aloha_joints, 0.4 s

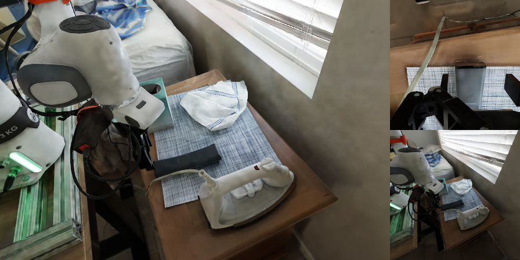R joints -18 19 -7 -172 -8 192 -4, 253 -111 82, 0 0 -100, 19 98 0, 72. Camera 280 -498 542, 19 65 -73, 90 -41 -13
[-0.315, 0.337, -0.123, -3.002, -0.143, 3.346, -0.077, 0.82]

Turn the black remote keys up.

[-0.351, 0.337, -0.104, -3.003, -0.144, 3.351, -0.108, 0.82]
